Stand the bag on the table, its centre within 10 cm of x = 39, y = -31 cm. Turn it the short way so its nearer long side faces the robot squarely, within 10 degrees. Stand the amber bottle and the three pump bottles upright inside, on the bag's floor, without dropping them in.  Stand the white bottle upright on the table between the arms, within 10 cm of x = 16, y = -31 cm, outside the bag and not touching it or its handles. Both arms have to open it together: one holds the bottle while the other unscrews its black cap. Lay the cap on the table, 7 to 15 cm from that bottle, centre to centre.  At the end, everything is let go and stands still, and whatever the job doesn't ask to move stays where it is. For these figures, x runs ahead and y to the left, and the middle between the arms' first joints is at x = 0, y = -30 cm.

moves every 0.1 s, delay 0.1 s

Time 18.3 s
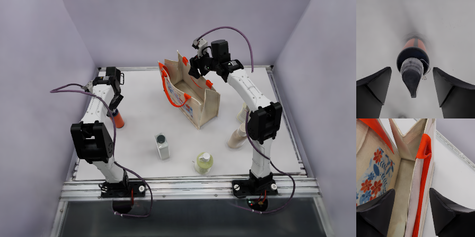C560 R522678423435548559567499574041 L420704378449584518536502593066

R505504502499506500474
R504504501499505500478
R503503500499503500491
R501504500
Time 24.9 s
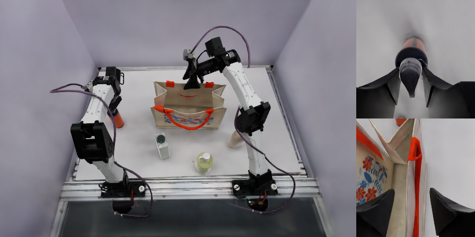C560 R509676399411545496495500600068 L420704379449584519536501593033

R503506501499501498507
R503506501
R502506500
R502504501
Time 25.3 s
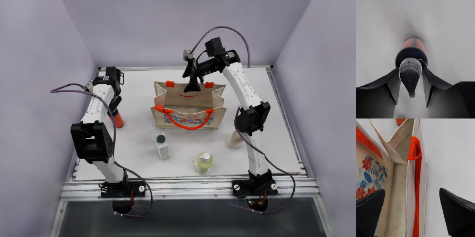C560 R509677399411545496495501600086 L420704379449584519536501593033

R502501501
R502497514502508500500 L503486498500503501490
R503497527502515500500 L506471497501505502490
R503496526502515500500 L506470497501505502490
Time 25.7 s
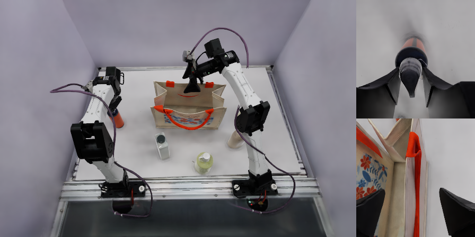C560 R509680400412547496497503600086 L420704378449584519536501593033

R504484532504518502500 L511457497503510504490
R504475535506520503500 L517449500506516507490
R505476532505518503500 L518449500507516507490
R505476534505520503500 L518441499510518509490
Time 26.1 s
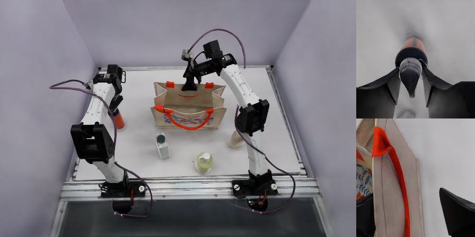C560 R509684408413548508511505599086 L423699377450584520544504590033

R506477537505521503500 L515437498511518510490
R506478534505520502500 L510442498510516510490
R506467528505523504500 L513437497511518511490
R506455523506526505500 L515434497512520512490
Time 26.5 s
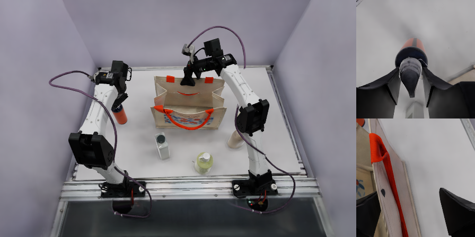C560 R509682415415548522527504596086 L430688376452581533559502581033

R509442513507529506500 L519429496514522513490
R512429502508531506500 L521424496516524513490
R520432488508530504500 L518425496517522512490
R528442480507528502500 L514429496516520511490
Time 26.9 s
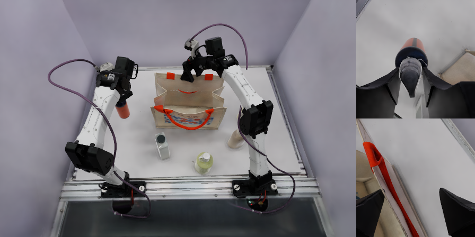C560 R512676418423549541549504587086 L438675375456575549576501565033

R532461480505524501500 L510438497515516509490
R537474482503524499500 L510441498515515508490
R538481482501524498500 L512441497515516508490
R534484483501522498500 L512442498516515507490
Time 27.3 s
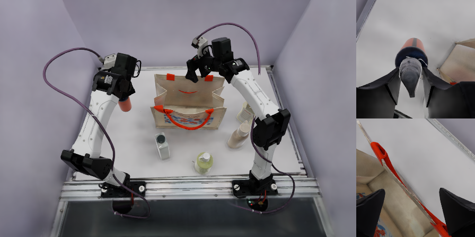C560 R521668410435551556566502575086 L444663374463570561586502550033

R536481479501522498500 L514438497517516505490
R537481475500522498500 L515436497518516504490
R536483475499521498500 L514438497518515503490
R538485473498522498500 L517439497518516502490
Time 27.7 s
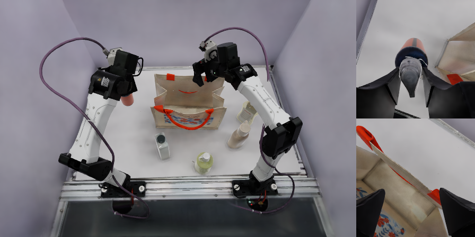C560 R531667403448555566579500562086 L449652373470564571593504536033

R539488472497523497500 L520441497518517501490
R537492473496522497500 L520443497517516500490
R539493471496522497500 L524443498517518499490
R541493470495523498500 L526445498517519498490
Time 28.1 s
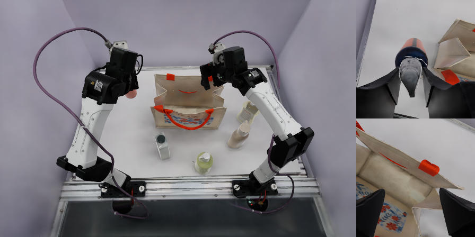C560 R540665395462559571588499547086 L455641372480556580598504521033

R540495472495522498500 L526451500515518498490
R541493471495523498491 L533457502514519498490
R542495470495523498491 L538459502513520497490
R541497471495522498493 L538463502513519497490
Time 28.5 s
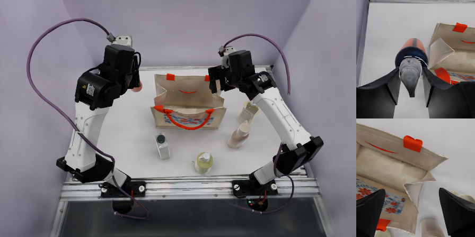C560 R550664387476564573595500532081 L461633370494551586600503506033

R543498469495523498500 L542467501512520495490
R545498469495525499500 L545471500511521495490
R542499472495523499500 L544471501511519494490
R543500470494524499500 L549475503510520493490
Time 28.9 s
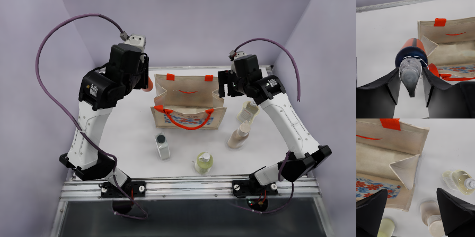C560 R559664378489569572599500515078 L471632369508551585599505488033

R544502469494525499500 L551480504508521493490
R541503471494523499500 L548480504508519492490
R540507469494524499500 L552483505507520492490
R538511469494524499500 L555484506507520492490
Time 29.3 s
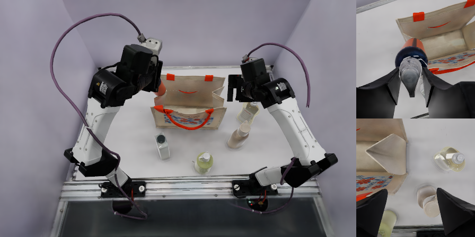C560 R568665370501574567600500498078 L482635368522556580596505471033

R534514471495523499500 L552483506507519491490
R533519470495524499500 L541478507509515490490
R531522469495526499500 L528470507511510489490
R527520474496524499500 L518465506513506489490
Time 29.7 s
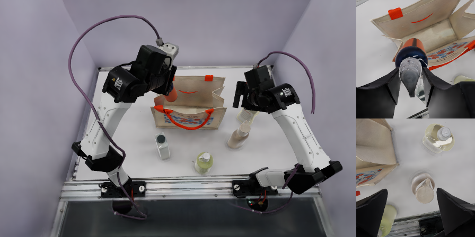C560 R576670361512579560598500480078 L493641367532561572590503457033

R523522476496524500500 L515464507513504489490
R519523479497524500500 L514464507513504489490
R517524480497523500500 L514464507513504489490
R515515486499518499500 L513466507512503489490
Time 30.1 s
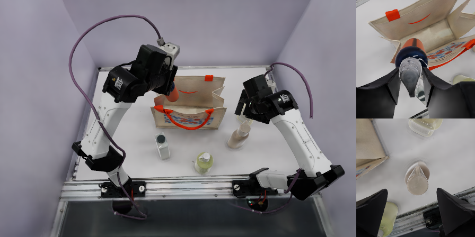C560 R580678353521583551593499463078 L494640367534560572590503456033

R510511491500516499500 L512471507511502491490
R506509494501514498500 L509478506508501493490
R504510494500513498500 L506485505506500495490
R504510494500512497500 L502490504504500496490
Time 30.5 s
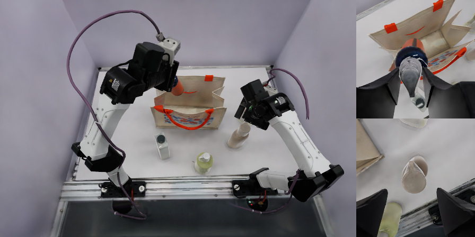C560 R580683351525585546587500451078 L497634368539552575588501453033

R505509495500511497500 L501495503502499498490
R506509496500510496500
R506509496499510496500 L498502500
R506509497499509496500 L498502499
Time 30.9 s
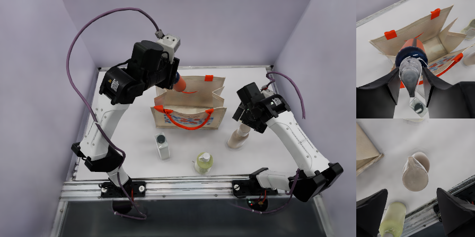C560 R579685349526586543584502445078 L498631370541549577588500453033

R506508497499508495500 L498502499
R507506498499506495500 L498502499
R508503499500505495500 L498502499
R509502499500504495500 L498502499
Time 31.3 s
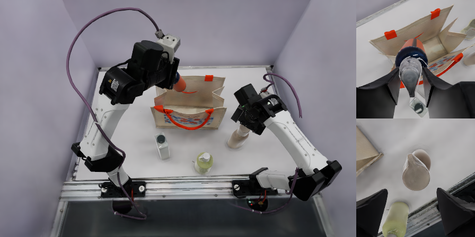C560 R578687348527587541581502442078 L498631370541549577588500453033

R510502499500504494500 L498502499
R510502499500503494500 L498502499
R509501499500503495500 L498502499
R506500499500502496500 L498502499
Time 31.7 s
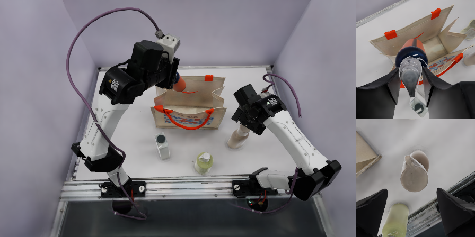C560 R579688348530586540580500440078 L498631370541549577588500453033

R503500500 L498502499
L499502499
L499502499
hold
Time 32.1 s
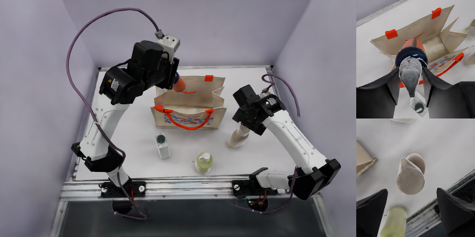C560 R580688348533585540579498439078 L497631370540549577589500454033

hold
hold
hold
hold
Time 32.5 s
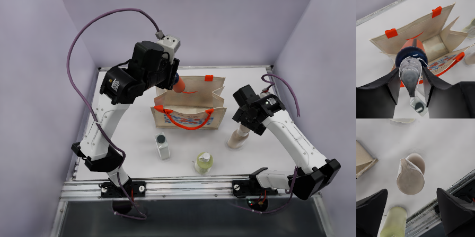C560 R580688348534585540579498439078 L497632370540550577589500454033

hold
hold
hold
hold
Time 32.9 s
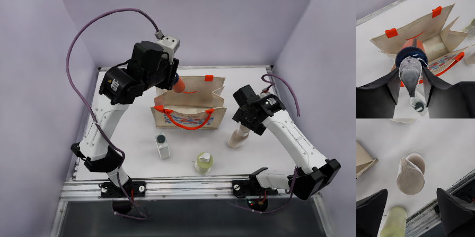C560 R580688348534585540579498439078 L497632369540550577589500454033

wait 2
R500507501 L504514506496499502490
R500515503 L507528511493497504490
R501520504500501501500 L509537514490496505490
R501520506 L511544519488494506490
R500517507503501502500 L513545522488492506490
R500515507503501502500 L513547523487492506490
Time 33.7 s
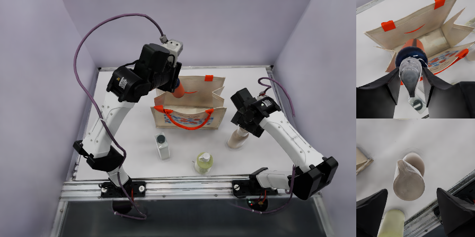C560 R580694348535586537579495439078 L499640371536557574590499456033

R500514506503501502500 L511553523486491507490
R500513505504501502500 L509555521485490507490
R500512505504501502500 L506553518486490507490
R501507504503501502500 L504554517487488506490
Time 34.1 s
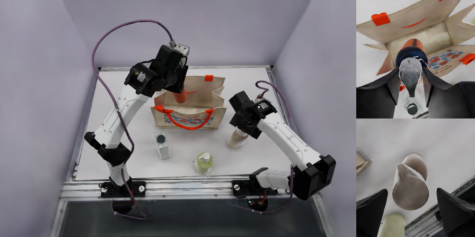C560 R580699348535586537579495438078 L503652376529566569593499462033

R501501505503501502500 L502556516487488506490
R501498505503501502500 L501554516488488506490
R501499503503501502500 L501553518490488505490
R501499503502500502500 L502554519491488504490
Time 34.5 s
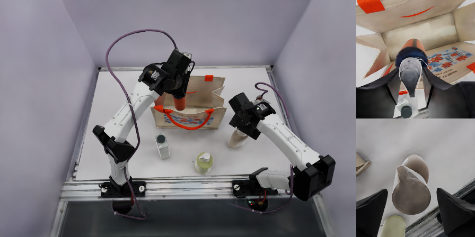C560 R580701349535586538579496438078 L505666379520575563596499471033

R501499502 L500551516492488504490
R501499501 L499552516492489504490
L498553515493490503490
L497548513494492503490
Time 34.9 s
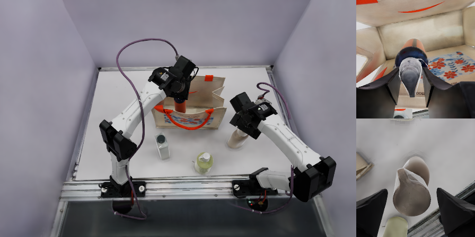C560 R581700350534585539578498437078 L506678382514580559598498479033

L495550513494493504490
L495549514494495503490
L482543514495496503490
L468537512495497503490
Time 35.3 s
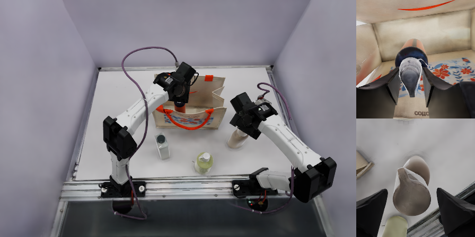C560 R580700350533586540578498438078 L505690384510582557599498485033

L457527508496499503490
L455512504497501502490
L465496501500503500490
L474488500502504499490
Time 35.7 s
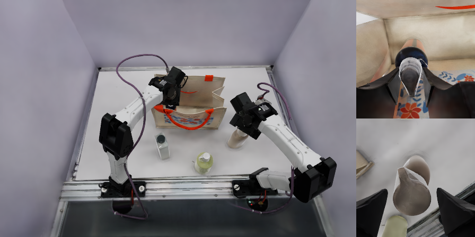C560 R580700350533586539579498438078 L493702388504585552600501491033

L479492499501505500490
L481501496499505501490
L481506495497505502490
L486509495496504502490
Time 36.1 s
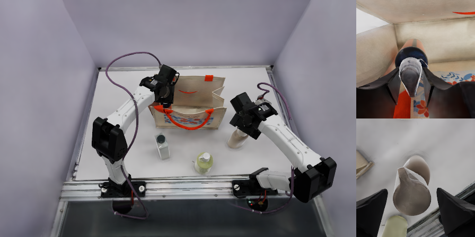C560 R580700350533586539579498438078 L487699389506583556599499490033

L491508495497503501490
L496507495498503501490
L497508495498503501490
L497508494497503501490
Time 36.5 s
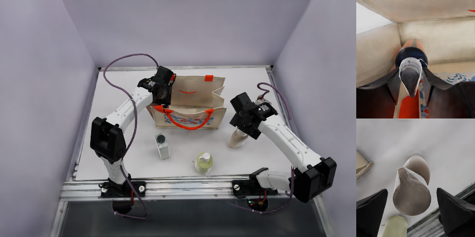C560 R580700350533586539579498438078 L485702389506583555599500490033

L498508495498503501490
L498506495498503501490
L497504494497503501490
L497503494497503501490
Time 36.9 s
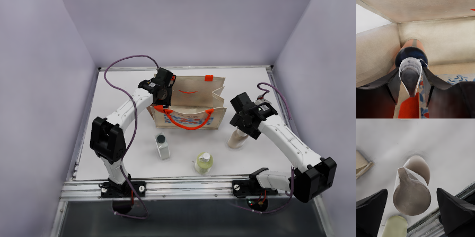C560 R580700350533586539579498438078 L485703389506583556599500490033

L497503494497503501490
L497503494497503501490
L497503494497503501490
L497503494497503501490
L498503494497502501490
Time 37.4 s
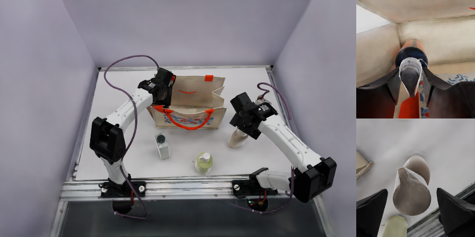C560 R580700350533586539579498438078 L485703389507583556599500488033

L498503494497501501490
L498503495
L498503495
L498503495
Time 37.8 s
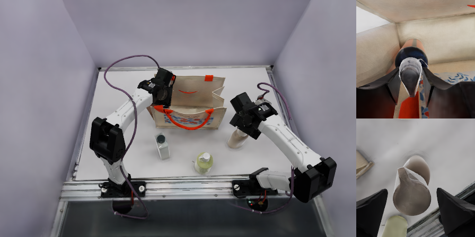C560 R580700350533586539579498438078 L485703389508583555599500487033

L498503495
L497503496
L498503496
L498503497
L498503497
L498503497
L498503498
L498503498
L498502498
L498502498
L498502498
L498502498
L498502498
L499502498
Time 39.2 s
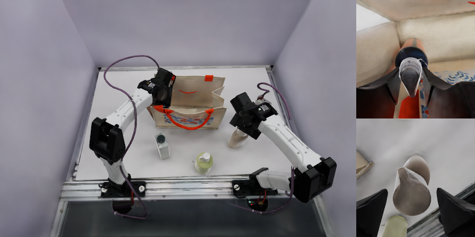C560 R580700350533586539579498438078 L485703388508584554599499486033

L499502499
L499502499
L499502499
L499502500
L499502500
L499502500
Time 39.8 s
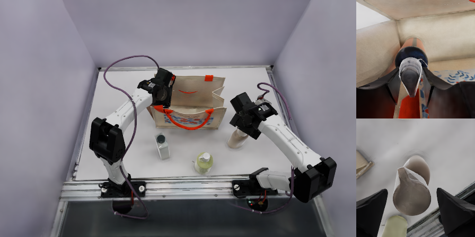C560 R580701349533586539579498438078 L485703388508584554599500487033

L500502500
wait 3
R500500500500500500460 L500502500500500501520
R500500500500500500460 L500502501500500501520
R500500500500500500460 L499502501500500501519
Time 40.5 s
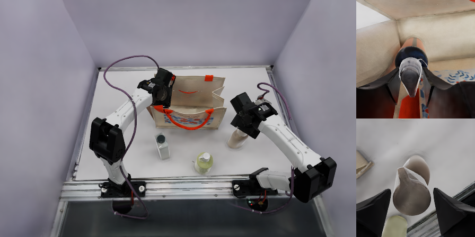C560 R580701349533586539579498438057 L485703387507585553599500487041

R500500500501500500460 L502499506
R500500500500500500460 L505497509504500498500
R500500500500500500460 L505497510505500498500
L505497510505500498500
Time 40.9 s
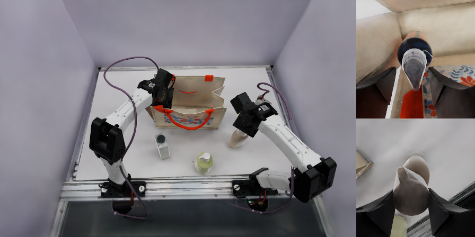C560 R580701349533586539579498438047 L484704385506586550599501487051

R502483500502499499490 L504482509504500498500
R504467499503497498490 L503467506
R507445499507491495490 L502451501501503499500
R509425502512485494490 L500442496500505500500
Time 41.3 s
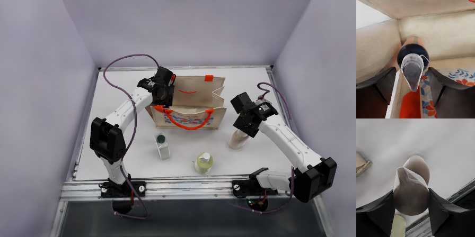C560 R581700349534586538579497438047 L485702388507585553599500487051

R507413509518481493490 L497443487498509501500
R505408510521478491490 L495448480495512503500
R506429508517484491490 L495470480493511503500
R504431509518484491490 L498472474492513503500
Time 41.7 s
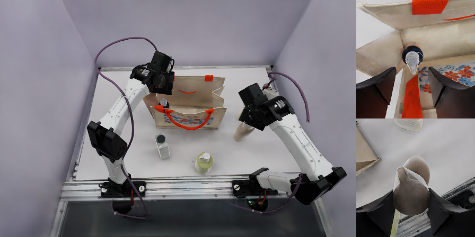C560 R581679349529581551588499452047 L486679390512580559598499482051

R503429511518484491490 L501472468491515503500
R501423513520483492490 L509473460493517503500
R499420518522484494490 L515477453494517502500
R499427519522485495490 L520488444493518502500
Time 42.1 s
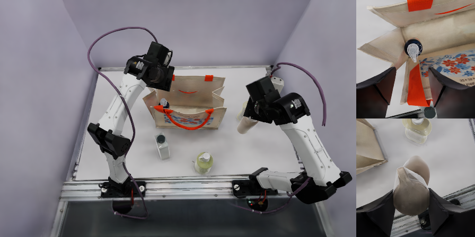C560 R581663350523574563595498467047 L486669386515581557596501473051

R500447515517490495490 L516491454495514501500
R499447515517490496490 L514487454498514499500
R497442516518489498490 L513487453499514498500
R494433518521487499490 L518490447499516498500
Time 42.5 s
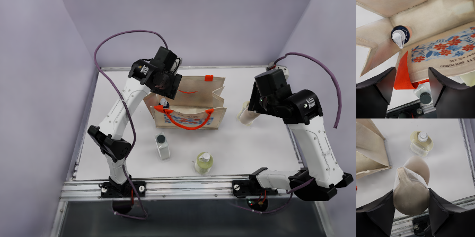C560 R581652352519568570598495479047 L492668375520584551592501461051

R490428519523486502490 L523493445499518498500
R486429518523484503490 L524497446499518498500
R484431518522484503490 L523498450499517498500
R477436519522483504490 L525501453500517497509
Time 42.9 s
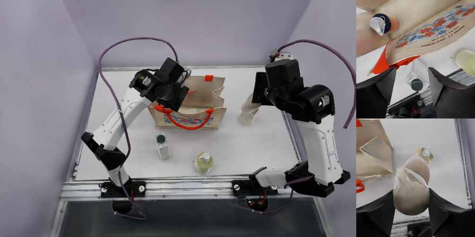C560 R579639356510561579599494491047 L499668360527585546585502448051

R471441518521482505490 L526502455501517496509
R467444517521482506490 L526505456501517496507
R458450517520481507490 L528507459501517496500
R450455517519480508490 L529510463502517495500
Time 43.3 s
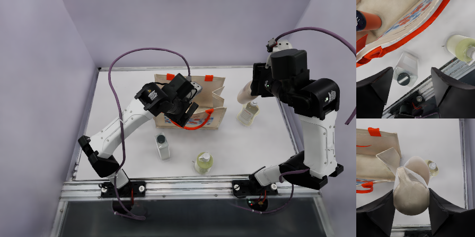C560 R573631359500556583600493505047 L506672347533585540576502434060

R446459518518480509490 L529513466501517495500
R444463520517480511490 L529516467501518495500
R444465522516481512490 L531514469502519494500
R443467521515481513490 L532515468501520494500
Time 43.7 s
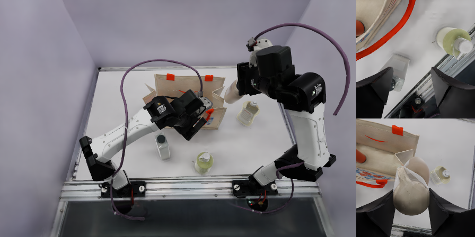C560 R561632362486558581597492523047 L514679338538586535565502424060

R455466518515486513490 L524506476501515494500
R453470518513486512490 L525506476501515493500
R452473518512485512490 L526508475501516493500
R450475518511484512490 L527514471500518494500
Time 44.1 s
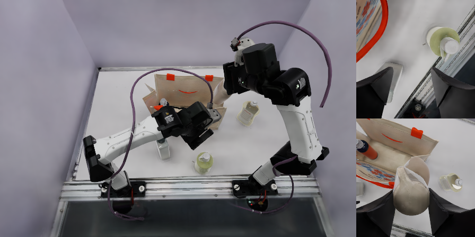C560 R550636365476560576594493535047 L521684332544585531555502416060

R454472516512486513490 L523510474500516495500
R465465513514489513490 L522506477500515495500
R475458510516493514490 L520505481500513495500
R482455509517495514490 L518508480499512496500
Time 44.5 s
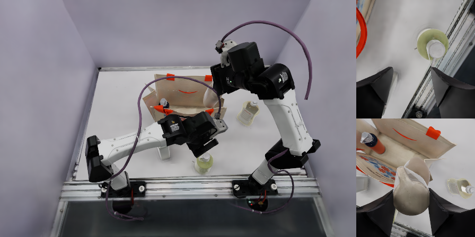C560 R542641367470565570590495543047 L527689326549583526544502410060

R484454509517496514490 L516510481498512498500
R484454509517496514490 L514509483498510498500
R484454509517496514490 L513508484498510498500
R485456509517496514490 L511508485498509499500
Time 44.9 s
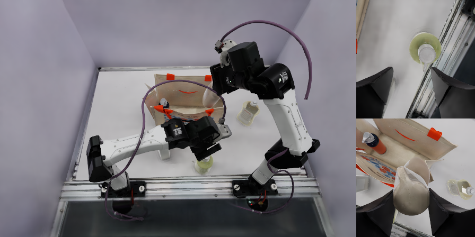C560 R542639367469564570589495545047 L530691323552582523538502407060

R486463509514497512490 L510508485498509499500
R489471508512498510490 L510508485498508499500
R493476506509500508490 L509508485498508499500
R495480505508500507490 L507506486498507499500
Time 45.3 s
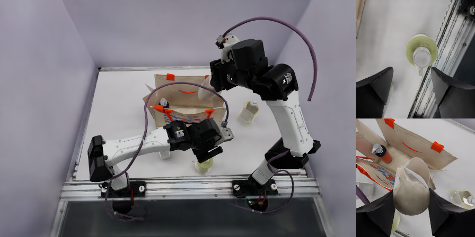C560 R539634368463556574588497547047 L532693321553582521534502406060

R498485504506501505490 L506504488498506499500
R499488503504501504490 L504503490498506500500
R500494502502501503490 L504503490498505500500
L503504490498505500500
